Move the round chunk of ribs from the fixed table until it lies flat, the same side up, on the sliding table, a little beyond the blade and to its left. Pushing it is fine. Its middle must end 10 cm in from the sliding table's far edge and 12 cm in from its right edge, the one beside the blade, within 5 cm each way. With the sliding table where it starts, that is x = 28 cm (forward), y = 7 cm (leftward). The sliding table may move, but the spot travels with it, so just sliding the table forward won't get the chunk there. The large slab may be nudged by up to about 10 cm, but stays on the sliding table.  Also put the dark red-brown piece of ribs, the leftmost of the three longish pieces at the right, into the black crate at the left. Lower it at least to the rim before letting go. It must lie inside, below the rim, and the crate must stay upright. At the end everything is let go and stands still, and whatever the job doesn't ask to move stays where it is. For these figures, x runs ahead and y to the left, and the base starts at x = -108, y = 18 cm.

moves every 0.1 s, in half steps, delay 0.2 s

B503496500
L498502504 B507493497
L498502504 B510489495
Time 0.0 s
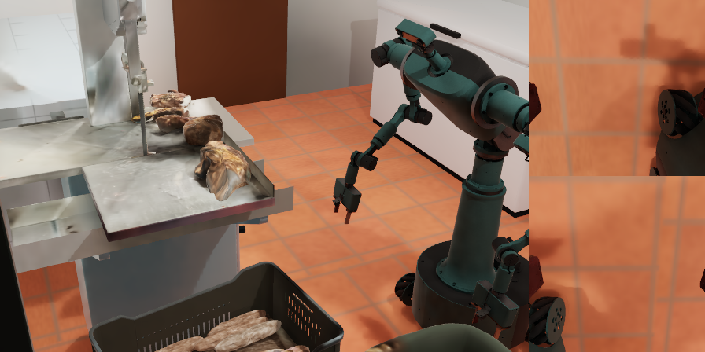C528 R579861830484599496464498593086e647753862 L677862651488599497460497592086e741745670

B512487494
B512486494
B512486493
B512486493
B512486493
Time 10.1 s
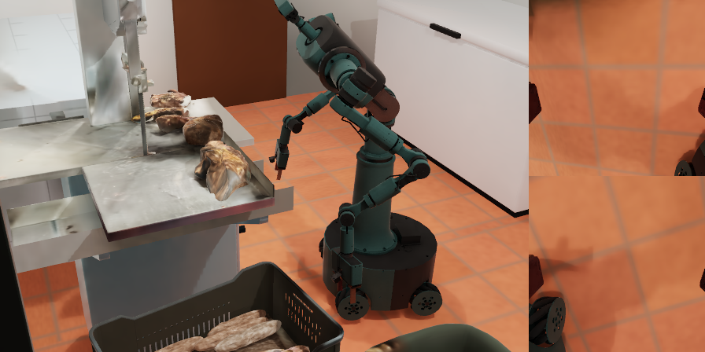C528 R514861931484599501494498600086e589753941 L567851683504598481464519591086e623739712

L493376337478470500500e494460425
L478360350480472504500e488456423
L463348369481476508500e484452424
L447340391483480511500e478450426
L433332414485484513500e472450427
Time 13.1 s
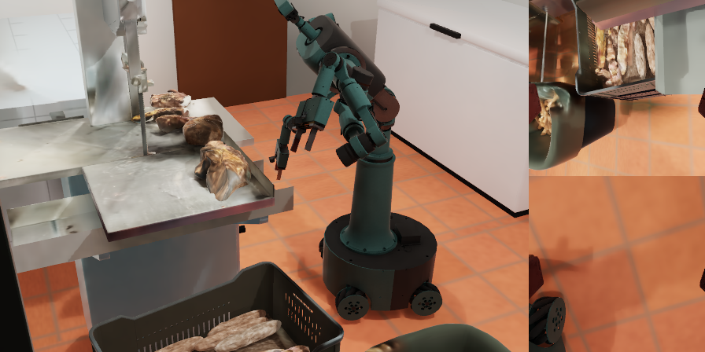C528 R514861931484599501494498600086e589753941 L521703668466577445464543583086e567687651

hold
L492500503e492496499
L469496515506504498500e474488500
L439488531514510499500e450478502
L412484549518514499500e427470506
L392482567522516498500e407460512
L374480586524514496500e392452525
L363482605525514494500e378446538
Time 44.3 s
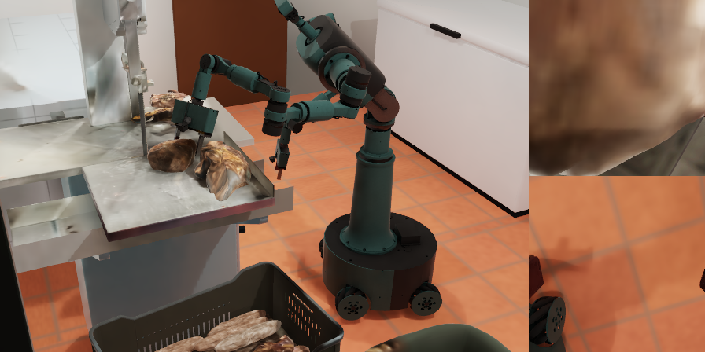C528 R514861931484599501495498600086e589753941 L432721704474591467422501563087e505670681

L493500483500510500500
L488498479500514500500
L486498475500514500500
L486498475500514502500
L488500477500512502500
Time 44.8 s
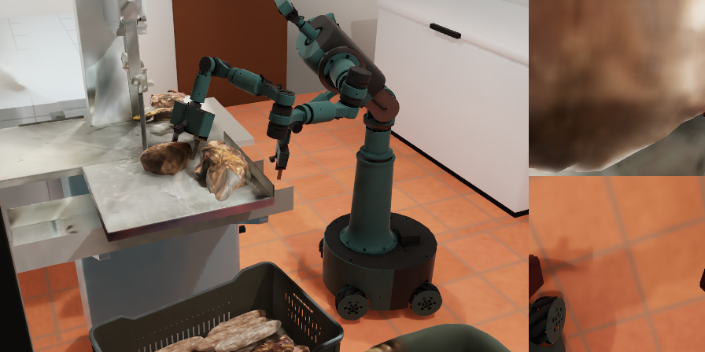C528 R514861931484599501495498600086e589753941 L430721698470591471431501572087e508671677

L486500479500512500500
L482498479500512500500
L482498479500512500500
L482498479500512500500
L482498479500510500500
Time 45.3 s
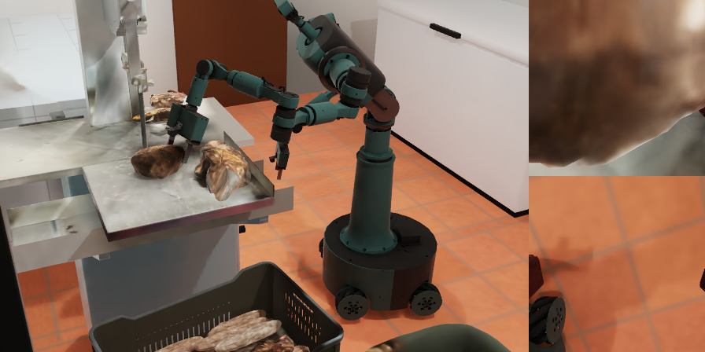C528 R514861931484599501495498600086e589753941 L426720692467591475441500581087e511672675

L482498479500510500500
L491500487500506500500
L489500491500504502500
L479498486498506502500
L477498482498508502500
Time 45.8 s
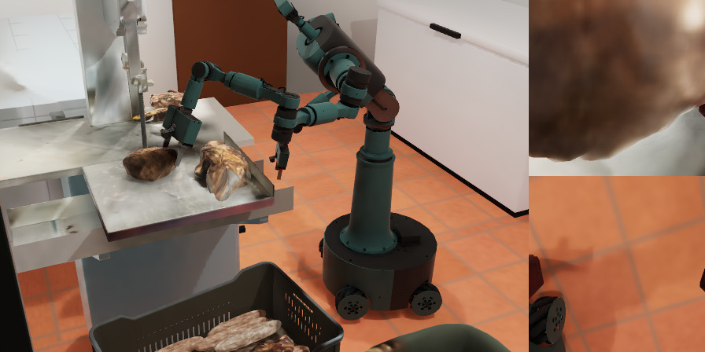C528 R514861931484599501495498600086e589753941 L421719688464591478448500585087e511672674

L477498482498506504500
L477498484498506504500
L477498484500506502500
L477498484500506502500
L479500486498506504500
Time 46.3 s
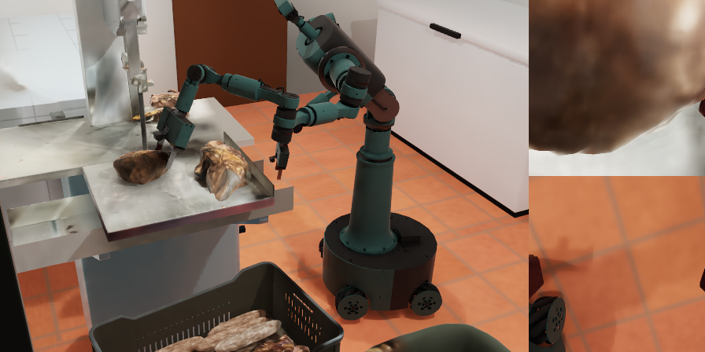C528 R514861931484599501495498600086e589753941 L416719682461590479453500588087e511672675

L479500486
L477498486498504502500
L475498488498504504500
L475500488
L475500488500502504500
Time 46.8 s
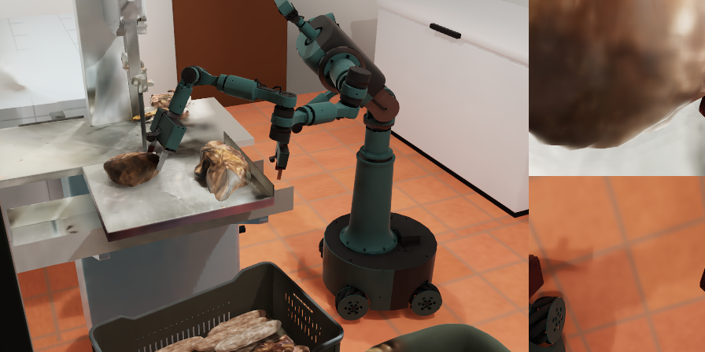C528 R514861931484599501494498600086e589753941 L410718679458588480456500590087e509672676

L475498490
L475498488498502504500
L477498490
L502482500498502506500
L525466512495502510500
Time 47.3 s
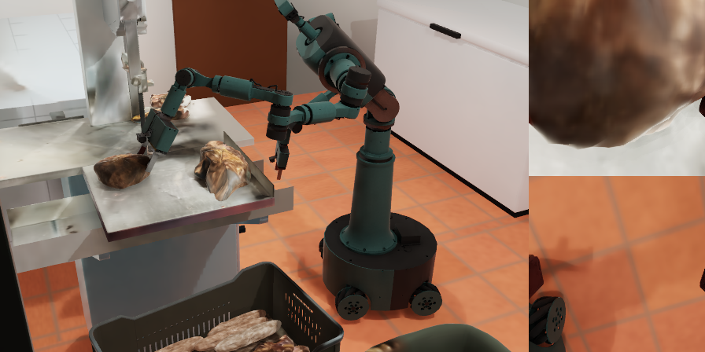C528 R514861931484599501494498600086e589753941 L403717675454587480458499591087e508672678

L535450513490502519500
L541440511488502525500
L542440507488502527500
L540442507488502529500
L532456506490502523500
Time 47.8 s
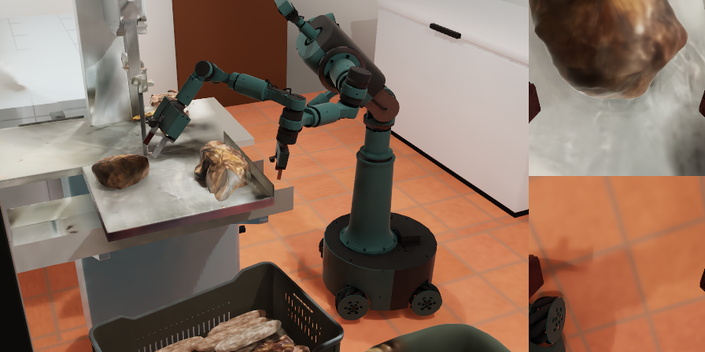C528 R514861931484599501494498600086e589753941 L410705679440576475461500592087e516672670

L524468504493502517500
L512486501495502508500
hold
hold
hold
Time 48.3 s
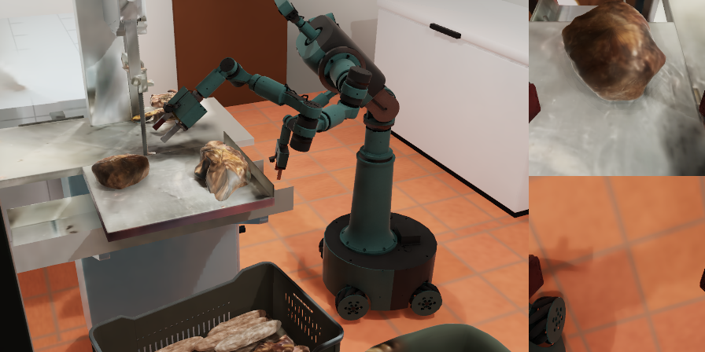C528 R514861931484599501494498600086e589753941 L416695680428563471462500593087e525674663

hold
hold
hold
hold
hold
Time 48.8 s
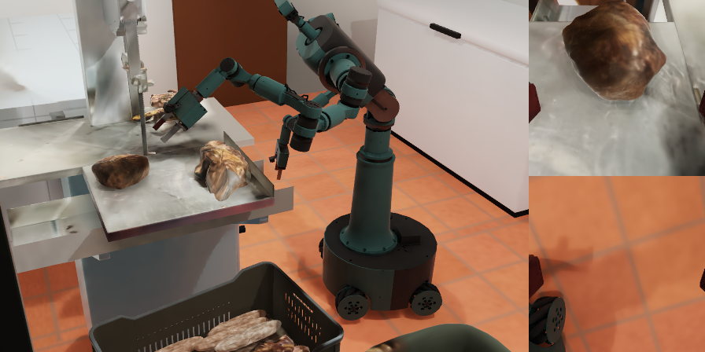C528 R514861931484599501494498600086e589753941 L416695680428563471462500593087e526674663

hold
hold
hold
hold
hold
